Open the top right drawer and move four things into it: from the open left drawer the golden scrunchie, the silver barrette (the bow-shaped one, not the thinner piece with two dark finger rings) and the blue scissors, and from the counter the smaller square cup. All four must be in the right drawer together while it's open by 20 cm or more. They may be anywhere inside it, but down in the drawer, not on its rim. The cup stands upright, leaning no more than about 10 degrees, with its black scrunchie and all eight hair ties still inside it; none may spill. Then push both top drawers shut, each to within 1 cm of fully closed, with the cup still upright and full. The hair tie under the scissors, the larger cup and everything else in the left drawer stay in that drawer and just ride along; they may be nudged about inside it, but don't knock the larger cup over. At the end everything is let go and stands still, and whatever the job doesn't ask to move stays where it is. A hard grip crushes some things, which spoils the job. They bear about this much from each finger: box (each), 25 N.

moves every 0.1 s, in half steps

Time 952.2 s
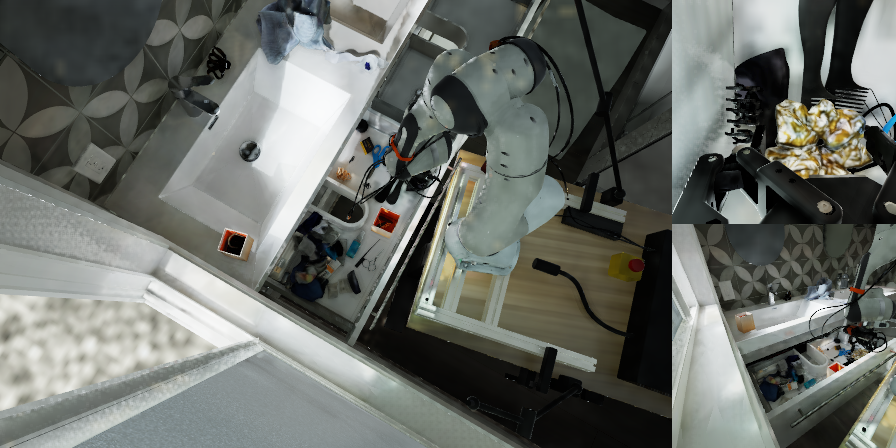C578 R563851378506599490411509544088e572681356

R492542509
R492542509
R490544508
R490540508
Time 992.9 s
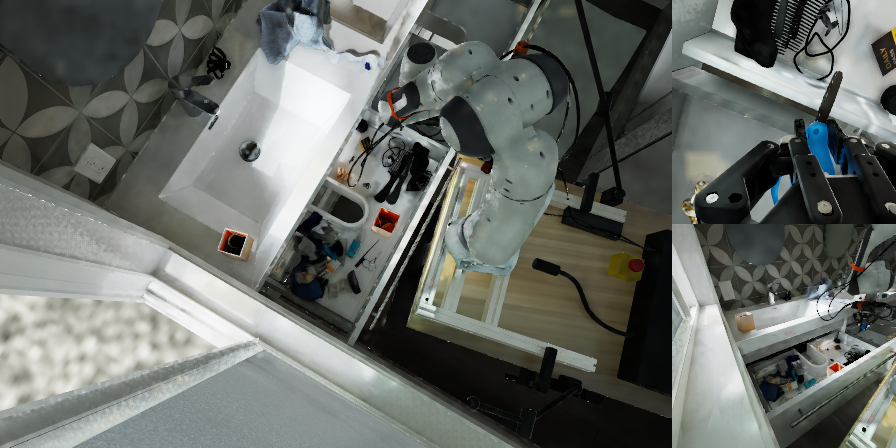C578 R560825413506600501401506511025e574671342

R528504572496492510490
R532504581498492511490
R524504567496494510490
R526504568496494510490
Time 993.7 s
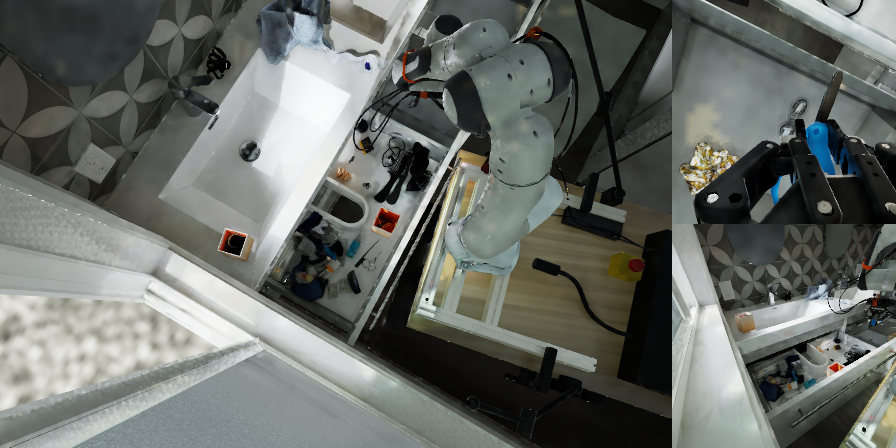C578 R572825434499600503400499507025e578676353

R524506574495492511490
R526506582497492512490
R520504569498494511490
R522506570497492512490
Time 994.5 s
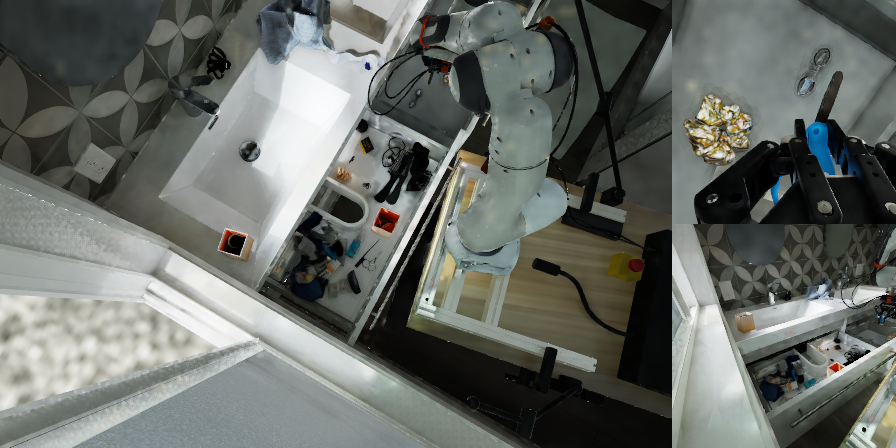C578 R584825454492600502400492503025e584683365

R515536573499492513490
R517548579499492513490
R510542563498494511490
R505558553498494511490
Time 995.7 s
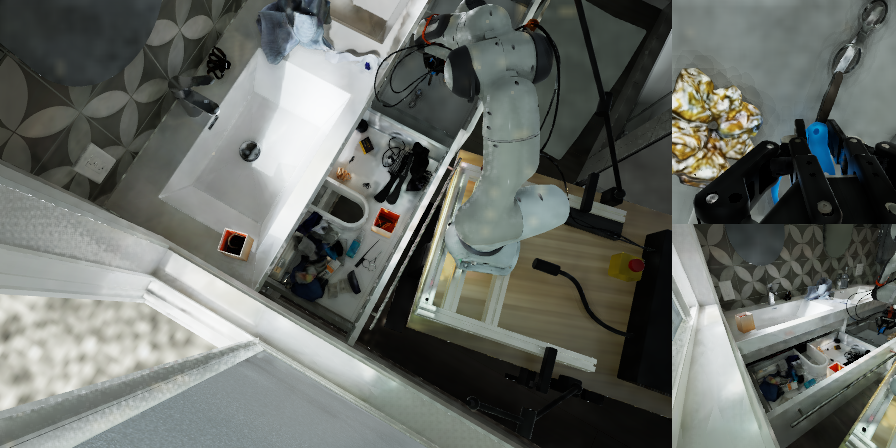C578 R588853467487599500401487500025e588707383

R489542521502496504490
R490534520504496505490
R490530520504496505490
R491528518504498505490
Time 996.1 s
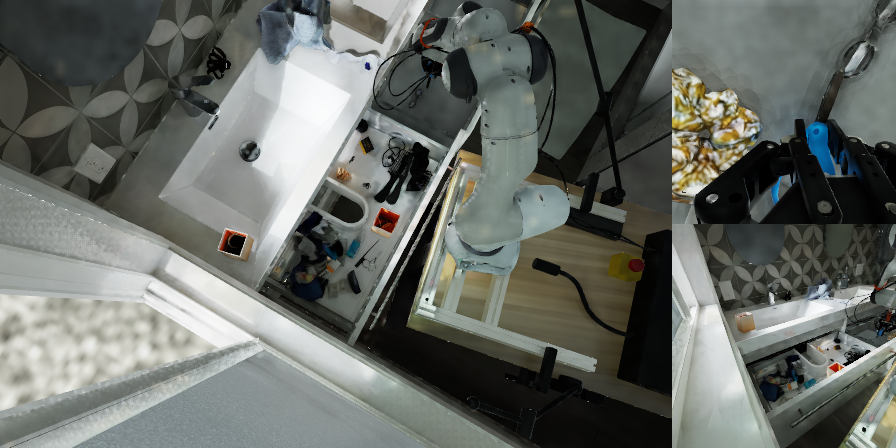C578 R588858468487599500401487500025e588711384

R492526516
R492524516
R492522516502498504490
R492522516502496504490
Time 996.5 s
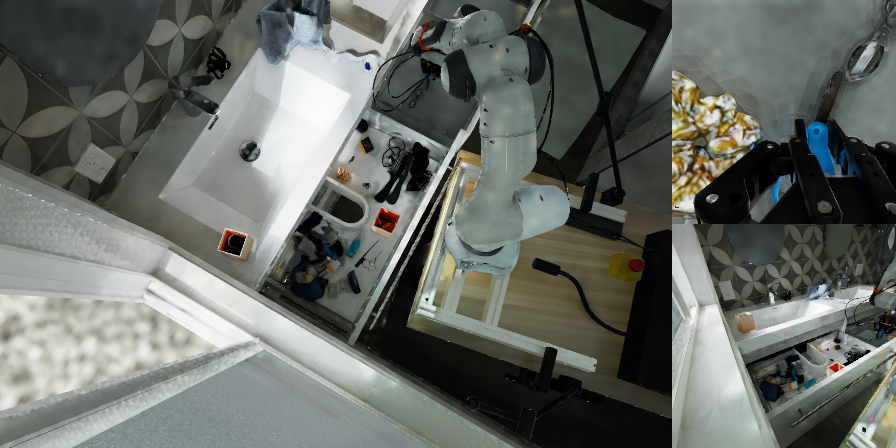C578 R588861468487599500401487500025e588714385

R492518516504498505490
R492512516504498505490
R493508515504498505490
R493504515504498505490
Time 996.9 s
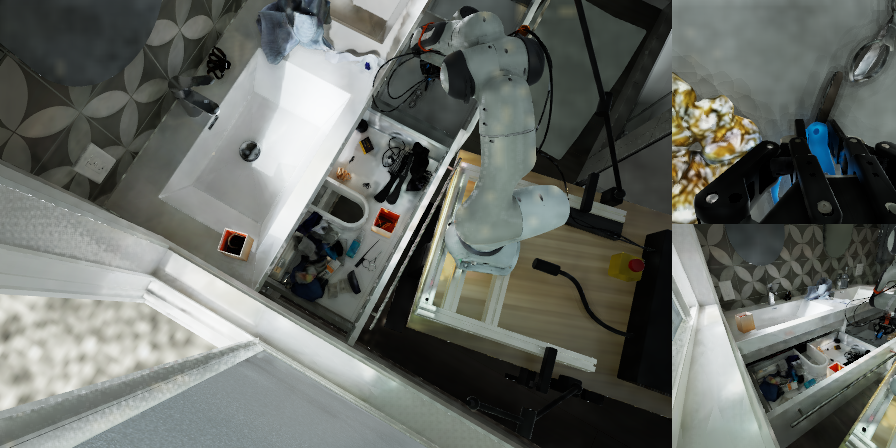C578 R588863468486599500401486500025e588716386

R493502515502496504490
R493502515502496504490
R496500514
R497500512
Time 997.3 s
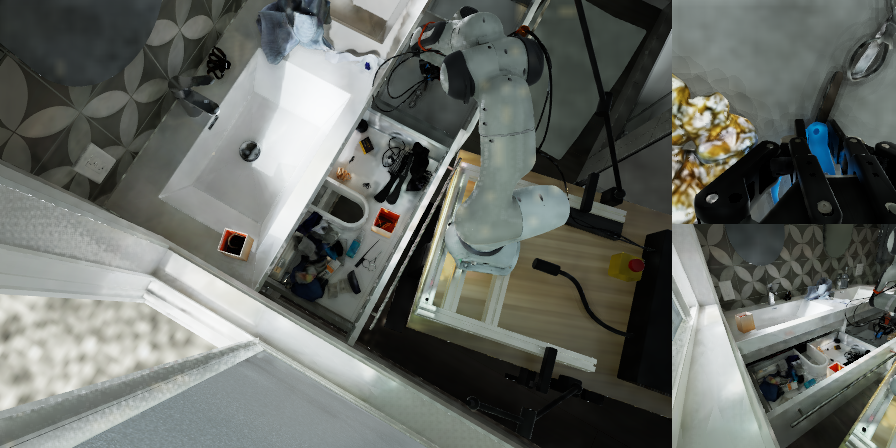C578 R587863469485599500401485499025e588716386

R500498512
R501498510
R501498510
R503498511
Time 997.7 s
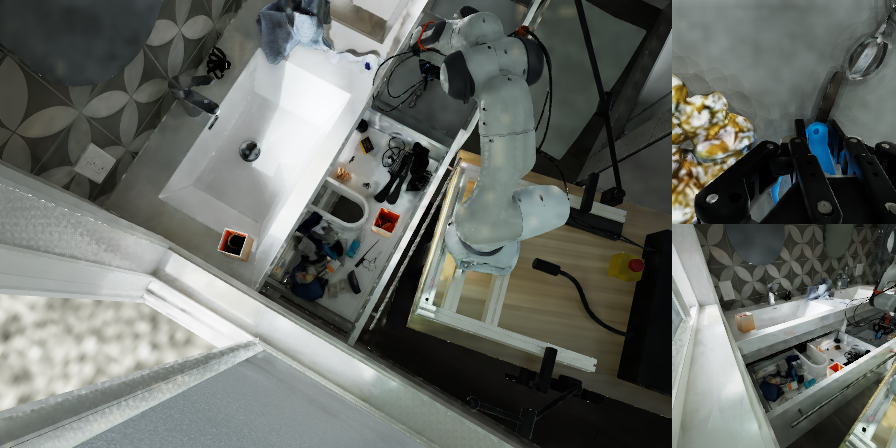C578 R587863469485599500401485498025e588716386

R504498509
R504498509503500499519
R504498509503500499519
R504498509503502499519
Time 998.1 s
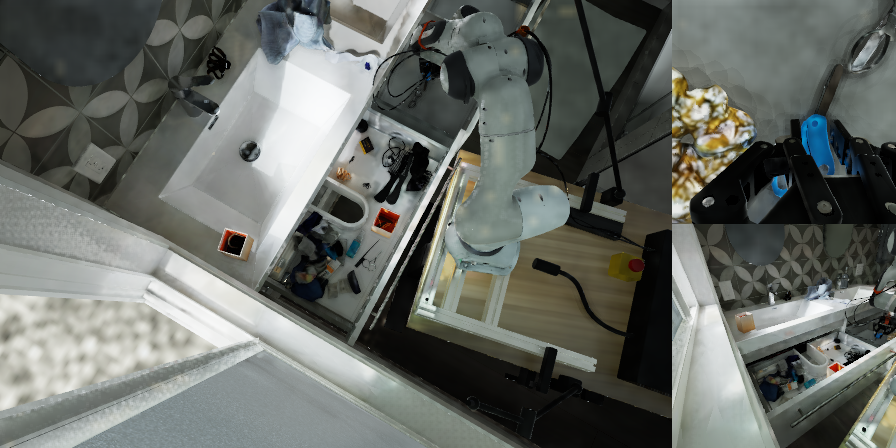C578 R587863470485599501401485498037e588717386

R502500501500502500512
R500504493
R497506489
R496504488
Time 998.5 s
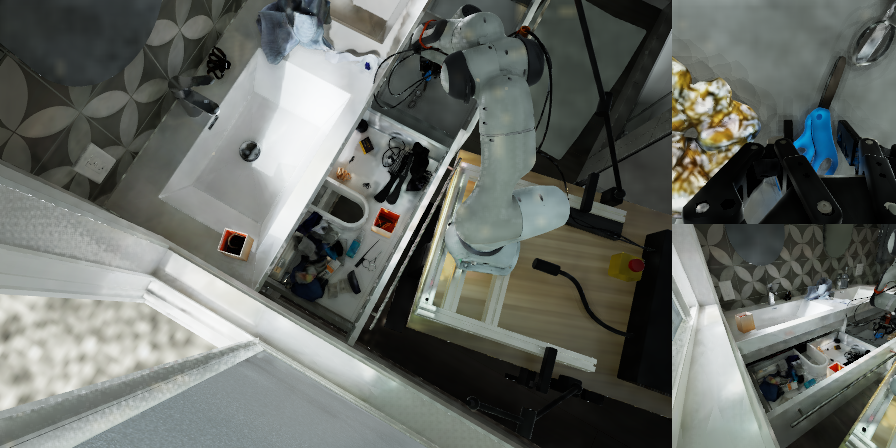C578 R588863471484599502401484498044e589717387

R496500491
R495498492
R495498492
R495498492
R497498493
R497462493
R495428492
R497382489499494497540
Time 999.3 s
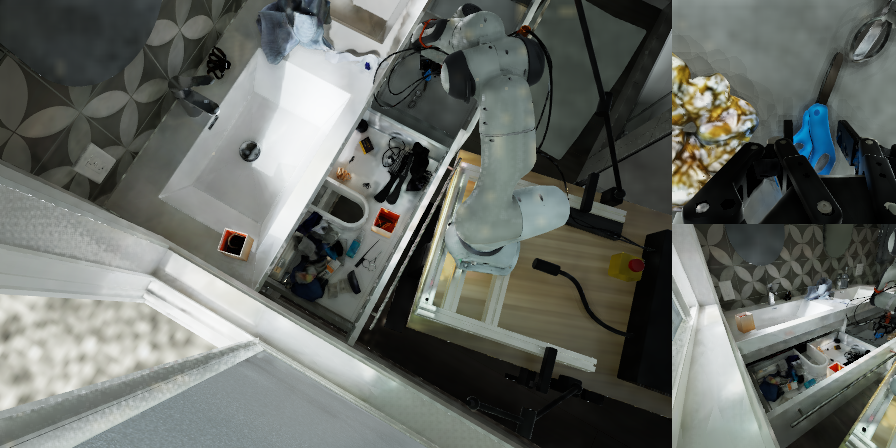C578 R587860472484599503401484498046e589715386

R501346479498486492540
R505322465496480488540
R507362459495484490532
R507364450494484487523
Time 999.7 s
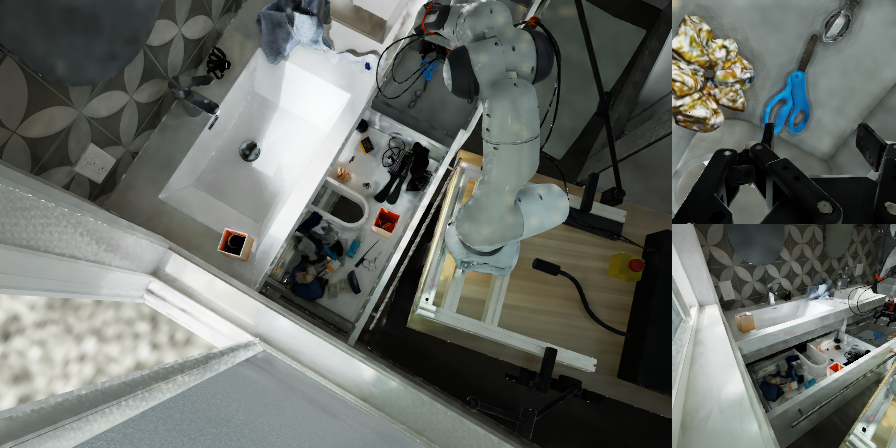C578 R586840474487599504401488490079e587702380

R512366444492480486514
R513352442494476482505
R500338432494472482500
R489334420495470485500
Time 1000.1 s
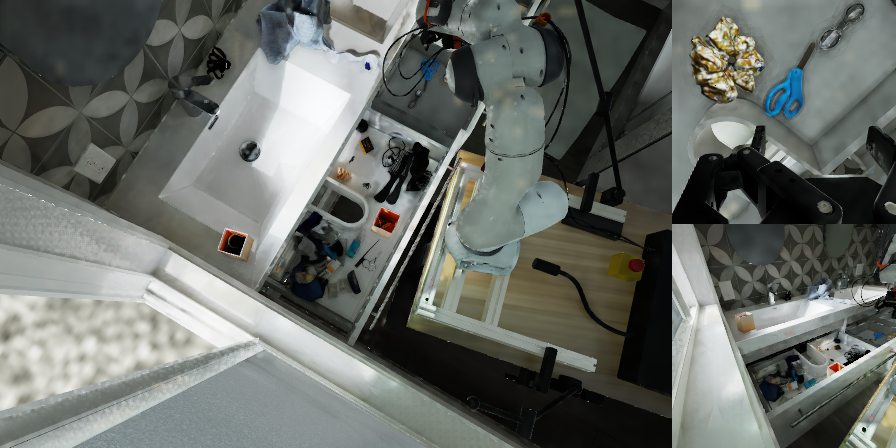C578 R587823472493600502403494478088e585692373

R490378425495478490500
R479392409495474492500
R473400396496468491500
R466412389496464491500
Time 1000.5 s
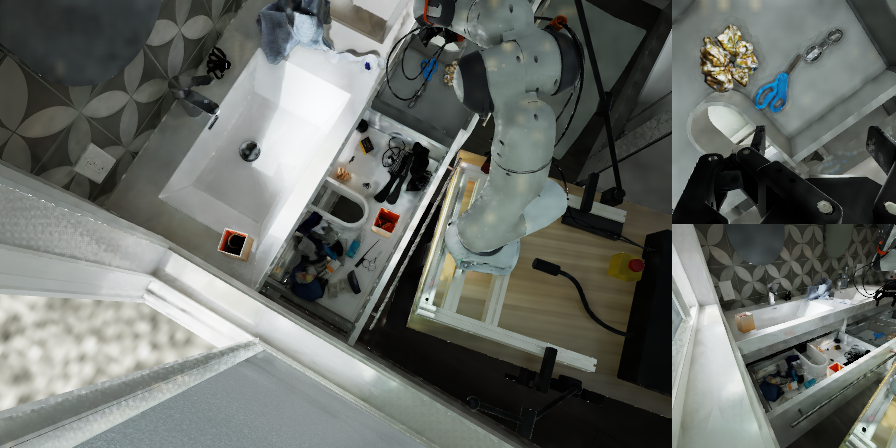C578 R581804464498600502407499463088e585679360

R458420386497464493500
R458430386496466495500
R476448407495474497500
R477456408497474498500
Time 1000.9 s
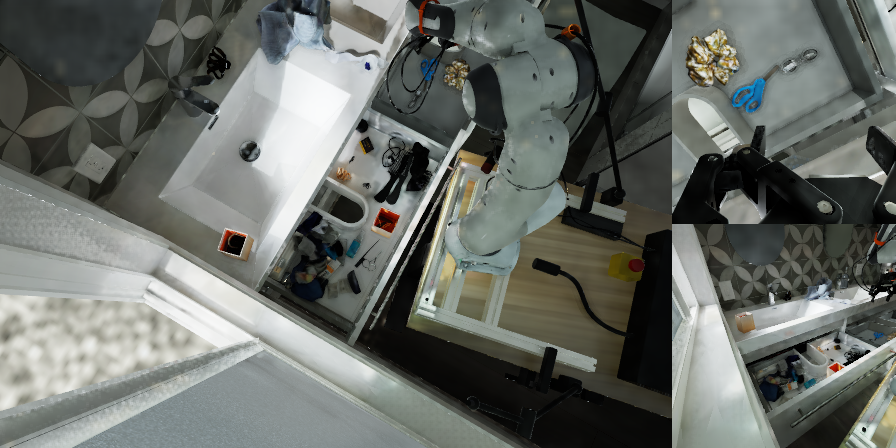C578 R573796453499600501414500449088e586671350

R475460409497472498500
R465458401498470496500
R471464414498476496500
R468462412499476497500
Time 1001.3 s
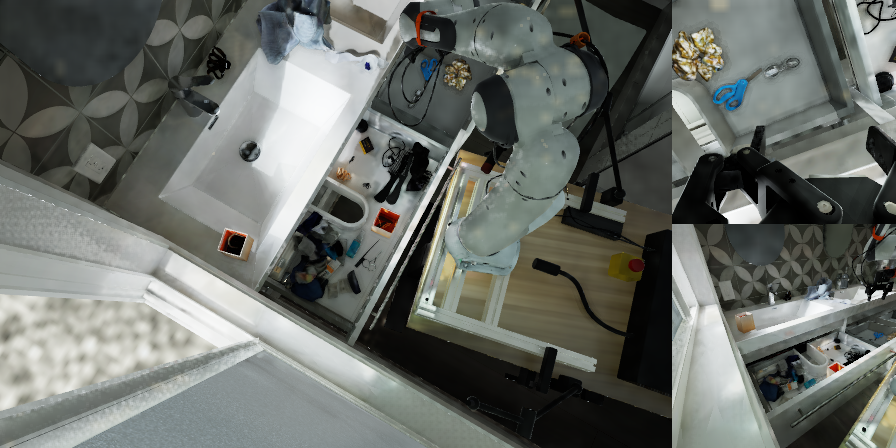C578 R566792444499600501421500438088e588667342

R466460411498472499500
R462458403498470499500
R472464416498476499500
R470464415499474497500
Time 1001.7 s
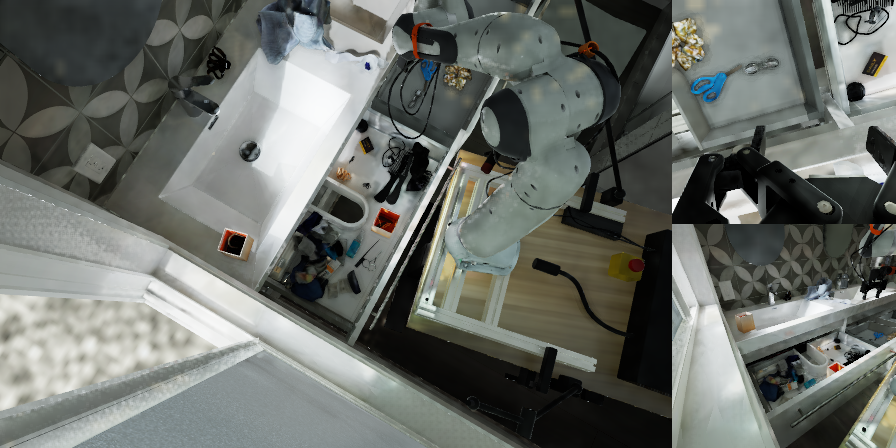C578 R559788436499600501429500430088e590664336

R469464414498472496500
R461462407498468496500
R472468421499474497500
R471466423499474497500
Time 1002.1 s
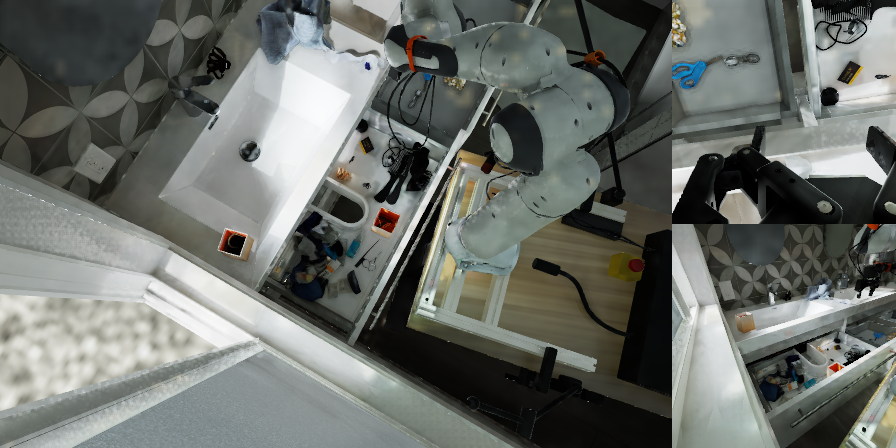C578 R551784426499600500439499420088e592662329

R470468420499472497500
R462466413499468497500
R473472426500474496500
R471470425500474496500
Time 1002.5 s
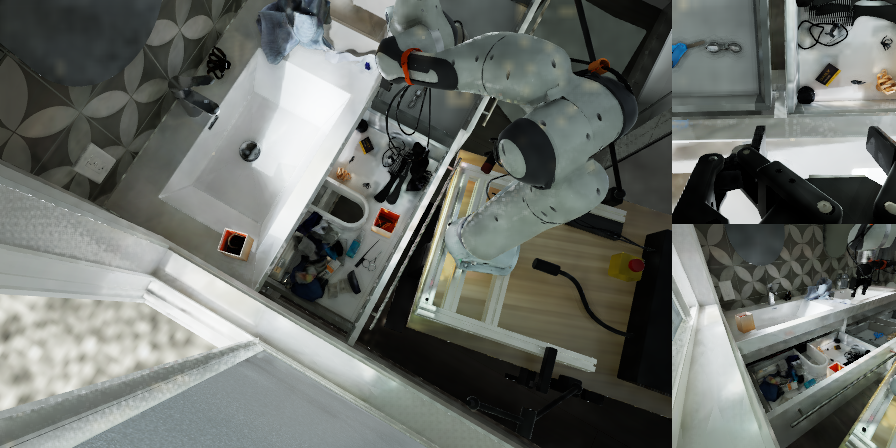C578 R543781418498600500451499413088e594660324

R469472424500472496500
R462470417500468496500
R474474432500474496500
R472474431502472497500
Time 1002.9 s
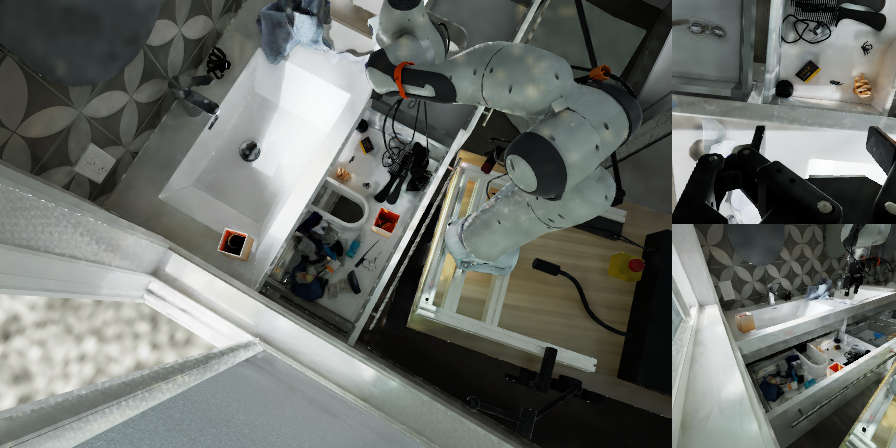C578 R534778409499600500463499407088e595659320

R470474432502470497500
R462474425500466496500
R474478436500474496500
R469478436500474496500
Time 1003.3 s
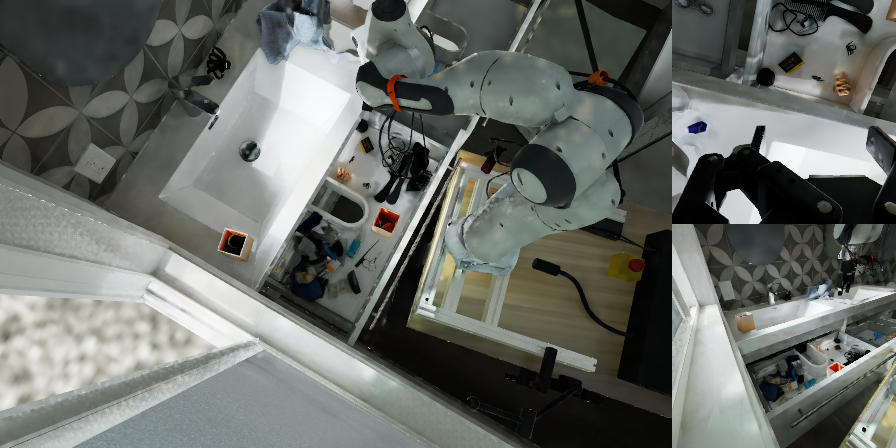C578 R526775401499600500476499403088e596659317

R468478435502470497500
R459476430502466497500
R471478441502474497500
R469478440500474496500
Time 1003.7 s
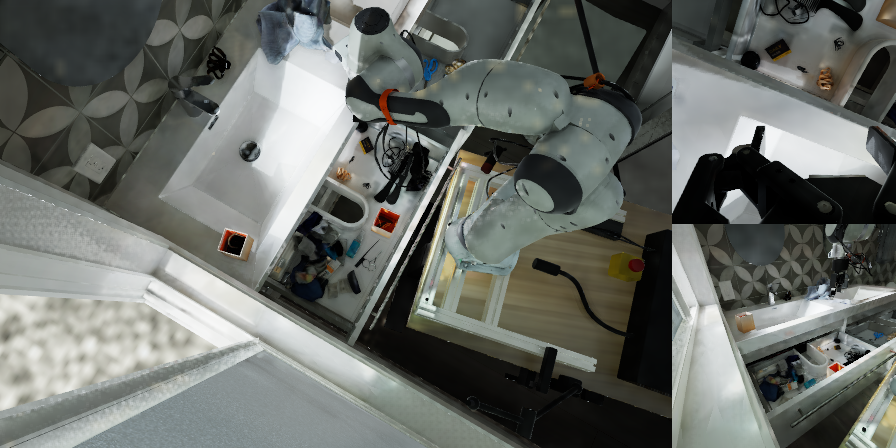C578 R517773392499600500490500400088e596659315

R466478441499472497500
R455474436499468497500
R464476449499474497500
R458474446499474497500
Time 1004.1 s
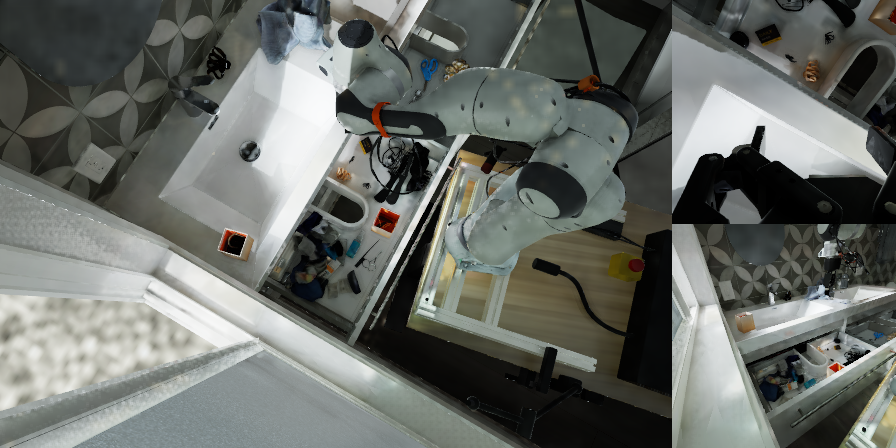C578 R509771384499600500504500400088e595659314

R454474445499472497500
R447474438499468497500
R458478450499474497500
R455482448499474497500
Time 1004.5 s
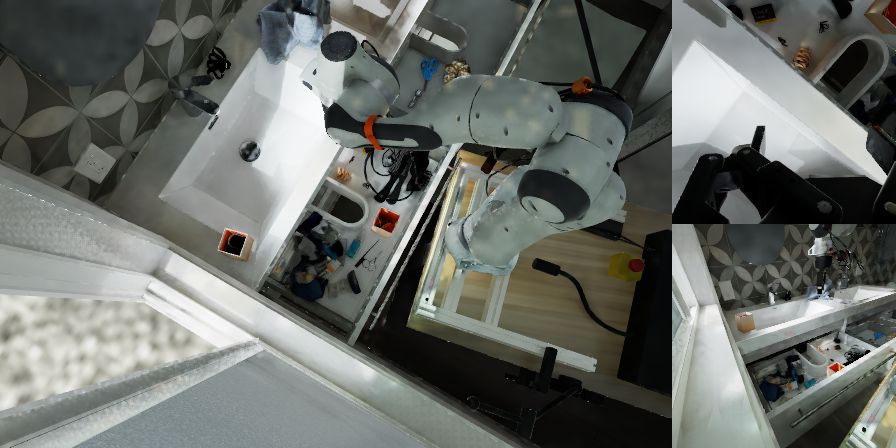C578 R501768376499600501519501402088e595659313

R453484447498472496500
R443484441498470496500
R454488453498476496500
R451488450498474496500
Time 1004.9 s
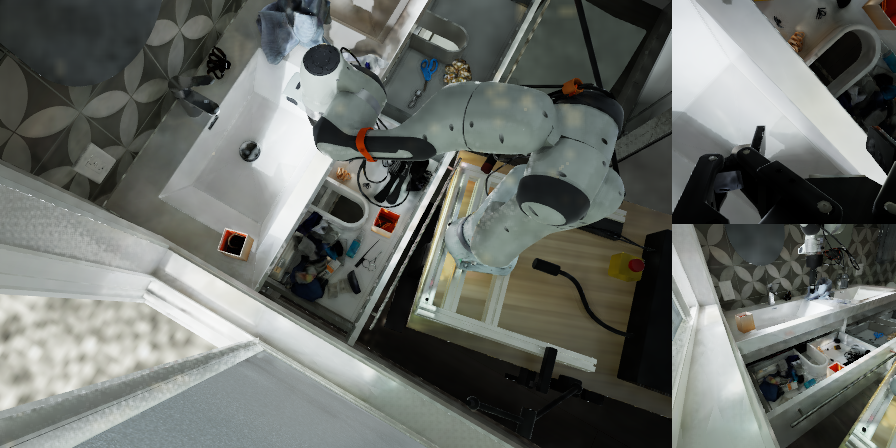C578 R493767368498600501532502405088e593659313

R450488448498472496500
R441488440498468496500
R453490451498476496500
R452490449498476496500
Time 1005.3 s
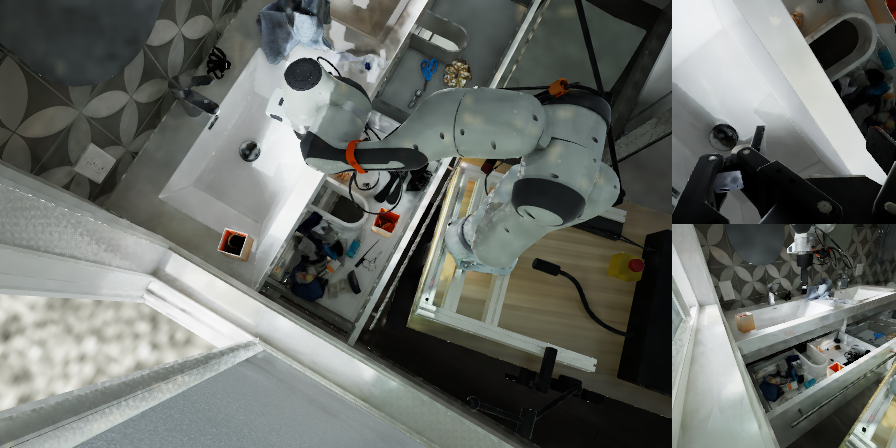C578 R485765360498600501545502411088e589659313

R451492446498472496500
R444490439498468496500
R455492451498476496500
R453492447499476494500
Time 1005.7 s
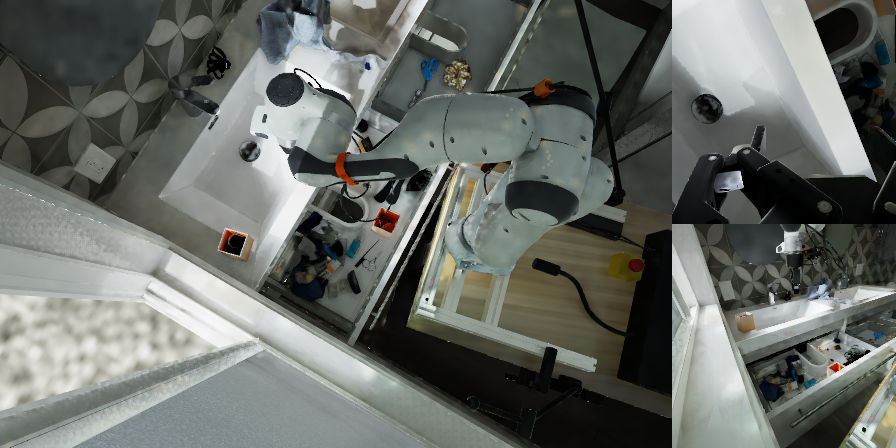C578 R477764351498600501557502418088e586660314

R451492446499474494500
R444492439499470494500
R455494451500474496500
R454496450500474496500
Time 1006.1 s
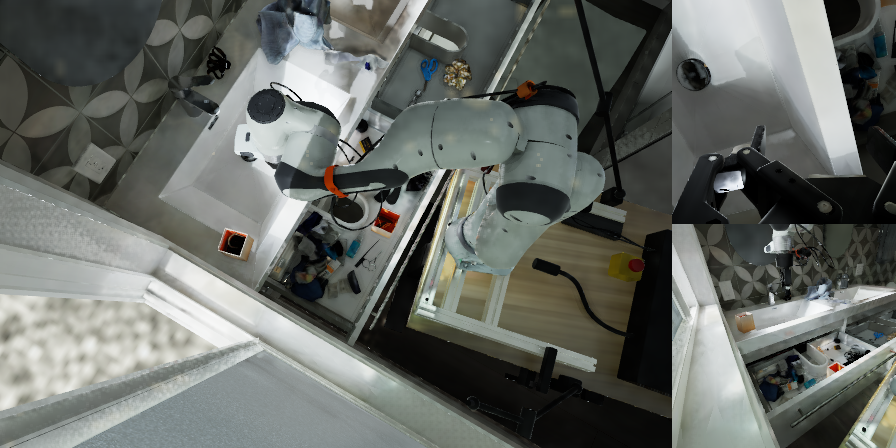C578 R469764341498600499567501426088e581661314

R453496447500472496500
R447496441502470497500
R458496455503476495500
R456496454503474495500
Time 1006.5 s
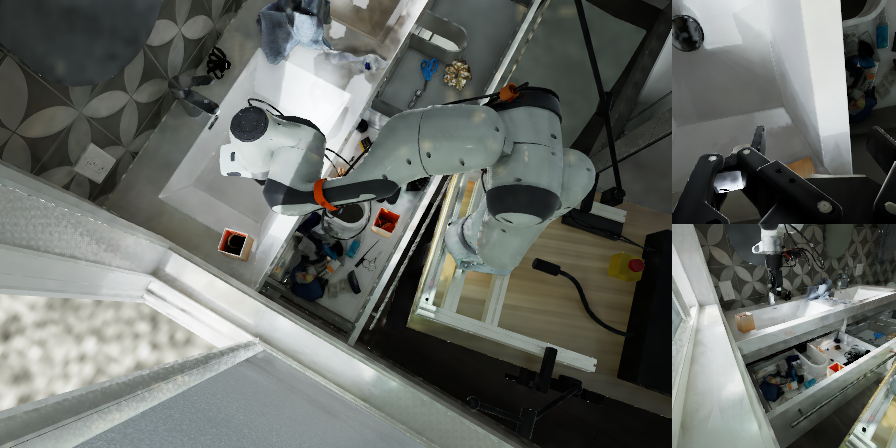C578 R461764332498600498576501436088e576663314

R453496451503472495500
R445496444505468496500
R455498458506474494500
R455498455506474494500
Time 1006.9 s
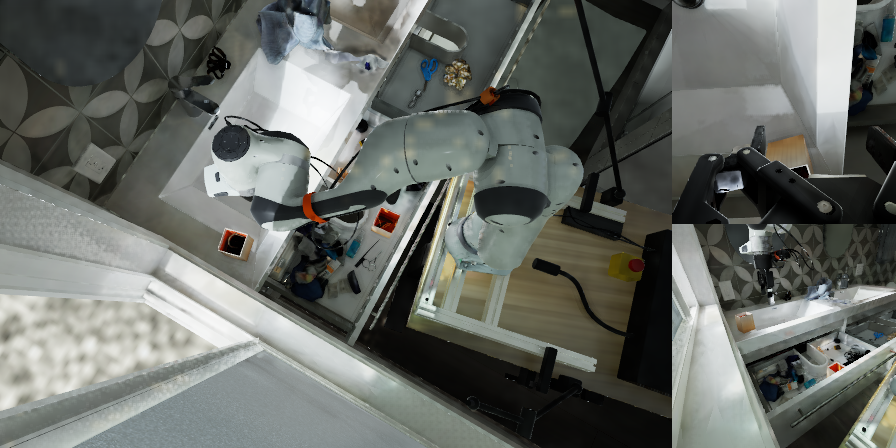C578 R454764322498600498585501447088e571665314

R451498453505472496500
R444496446505468496500
R455496458505476496500
R452502456505476496500
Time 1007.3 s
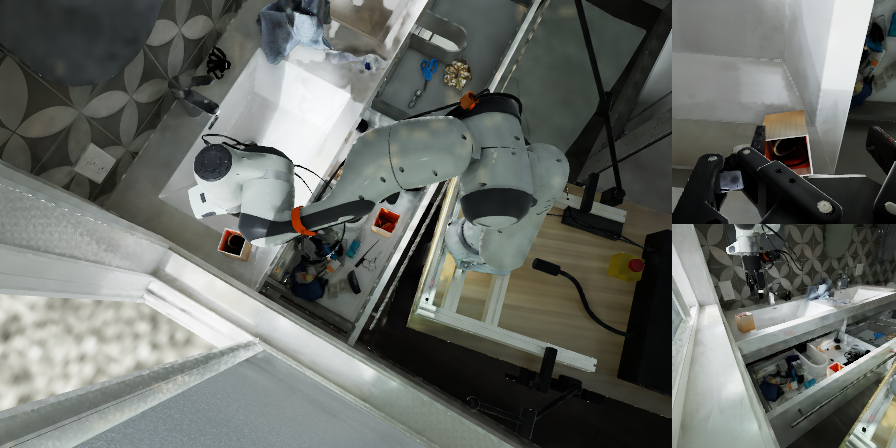C578 R447764313498600497591501458088e565667314

R452504456505478496500
R452506456505478496500
R455506458507480497500
R466504474507486497500
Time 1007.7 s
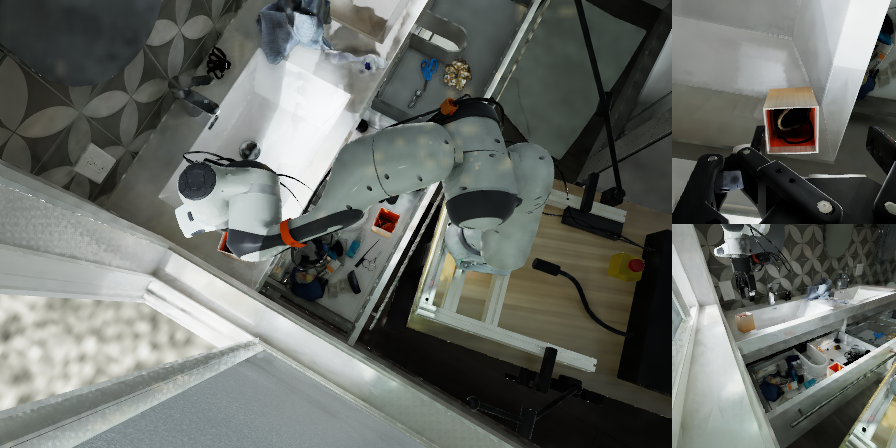C578 R441765305498600497595501468088e559671314

R476506482507490497500
R481508488507494497500
R485508490507494497500
R486508492507496497500
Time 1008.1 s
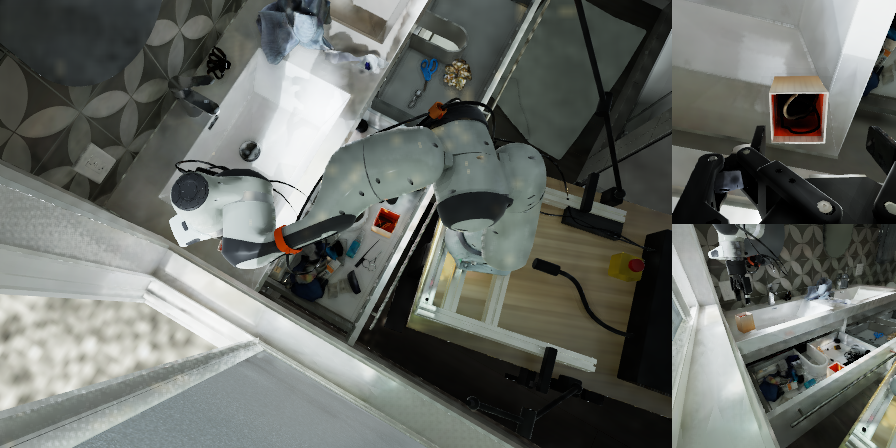C578 R438767301498600497596501471088e556673314

R486506492507496497500
R488504493507498497500
R488504493507498497500
R490504494507498497500
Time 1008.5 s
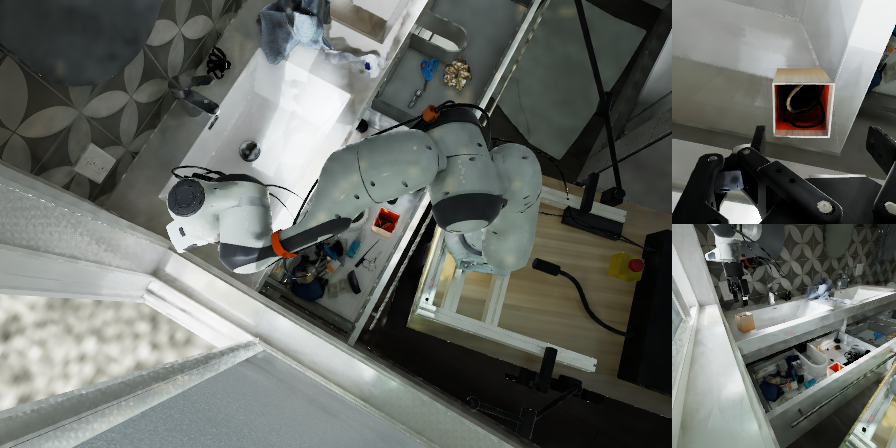C578 R436768299499600497596500472088e554674313

R492502497507500497500
R496500502507500497500
R499498506507502497500
R499496509507502497500
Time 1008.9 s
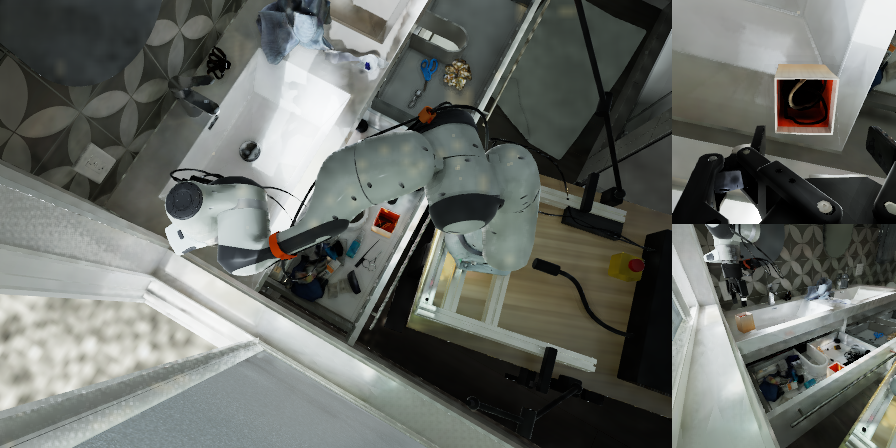C578 R435769298499600497596500473088e553675313

R500496507507502497500
R500496507507502497500
R500496504507502497500
hold
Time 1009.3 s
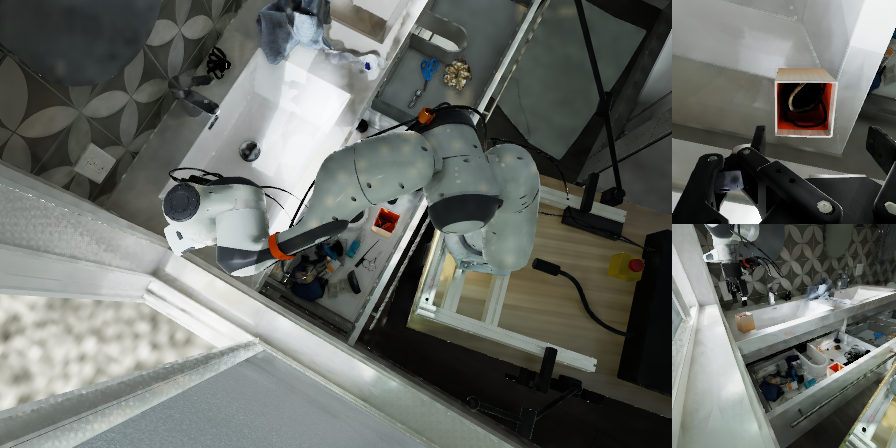C578 R436768299500600499596500473088e552675313

hold
hold
hold
hold
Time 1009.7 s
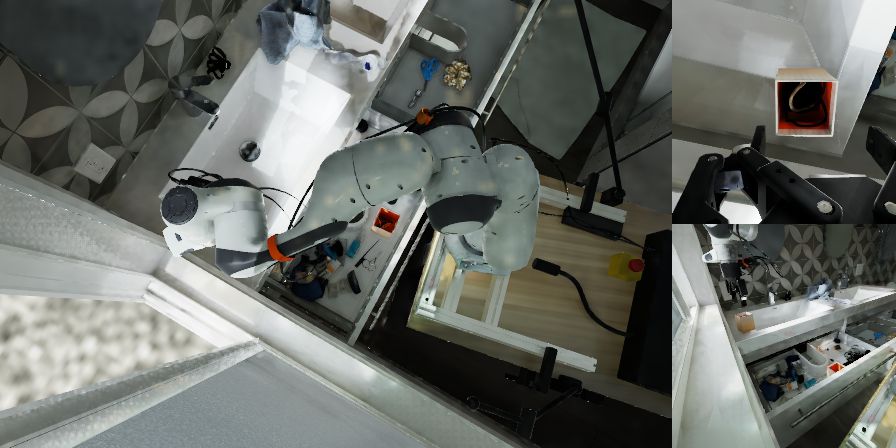C578 R435769299501600500596499472088e552676313

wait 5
R500506500
R501512503
R499518502
R498522503
R498524503
R496524502
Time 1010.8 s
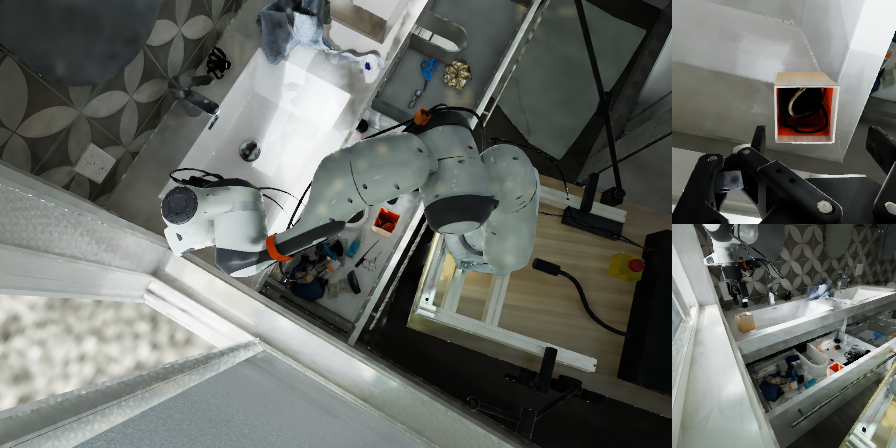C578 R436771299502600500596498472088e551677313

R494524501
R494522501
R494524501
R494524501
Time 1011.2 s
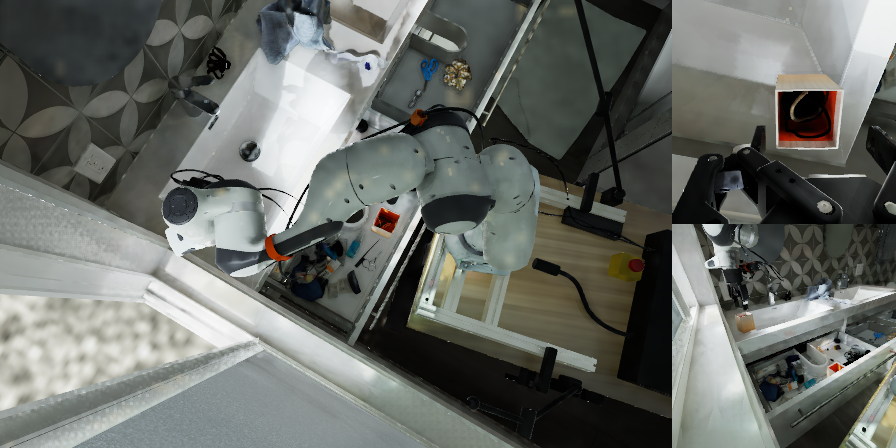C578 R435774300502600500596498472088e550677313

R496526500
R498526499
R498528499
R500528500
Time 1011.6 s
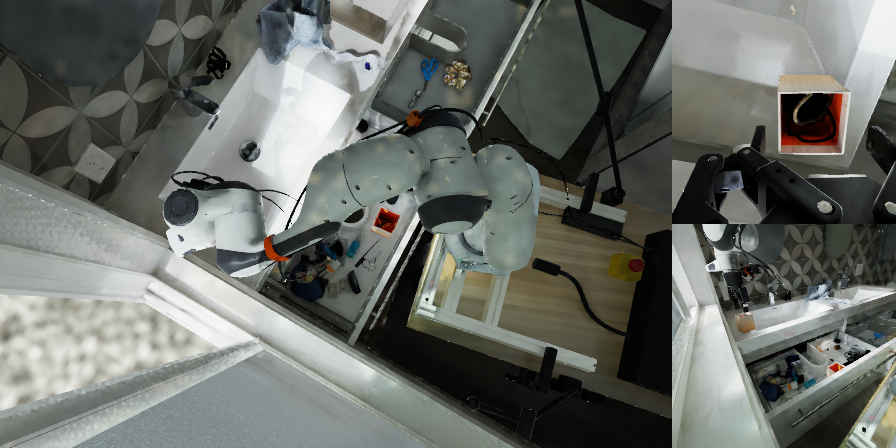C578 R435776300502600500596498472088e549678314

R502528501
R502528501
R502524501
R503524499
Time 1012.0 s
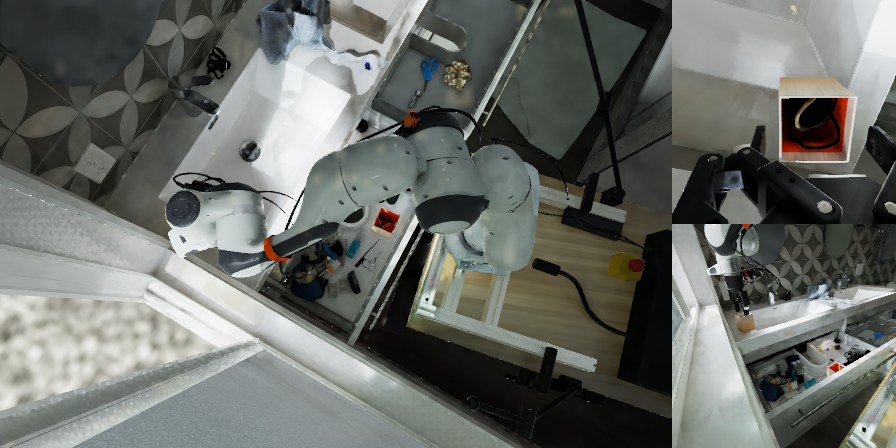C578 R435779300502600500596498472088e548679314

R503524499
R503526499
R503526499
R503528499
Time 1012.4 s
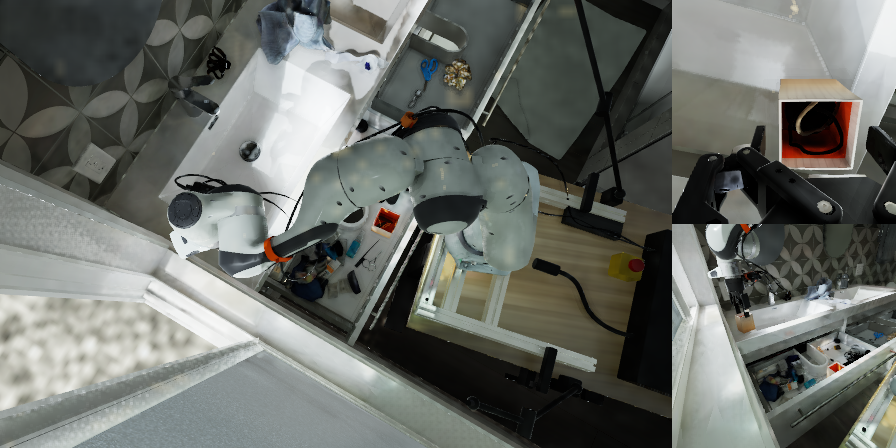C578 R435782300502600500596498473088e547680314

R503528499
R502522501
R502522501
R502522501
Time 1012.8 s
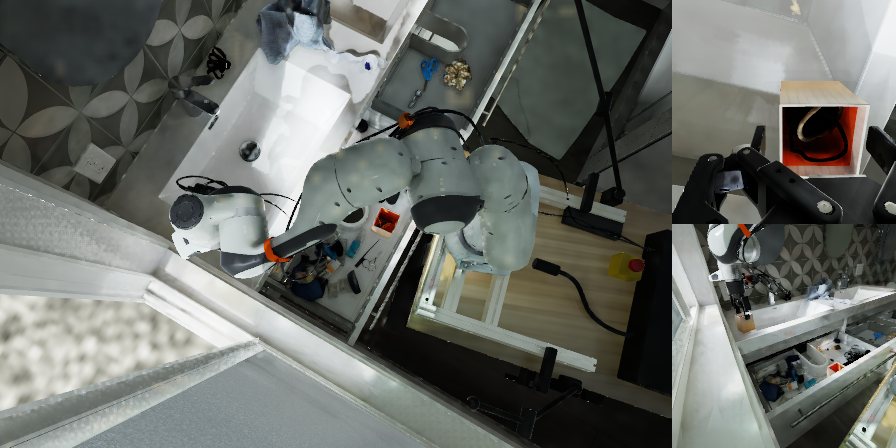C578 R435785300502600500596498473088e546681314

R503524499
R503526499
R503524499
R503518499
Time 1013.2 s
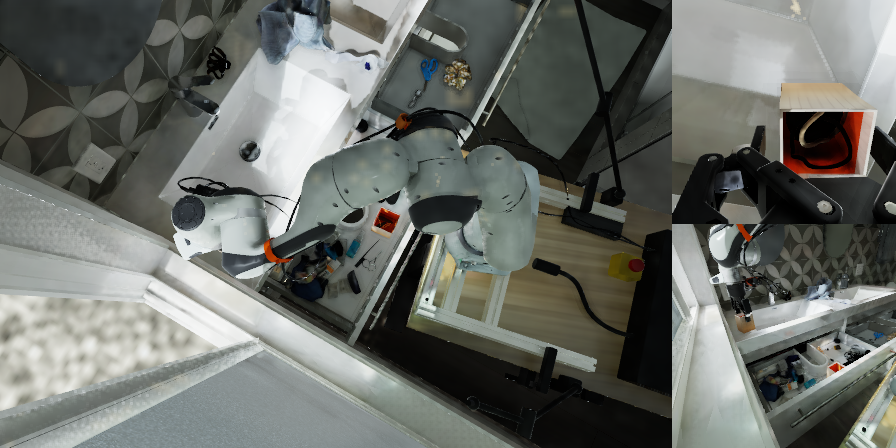C578 R435787300502600500596498473088e546681314

R503512499
R503508499
R504506500
R506504501
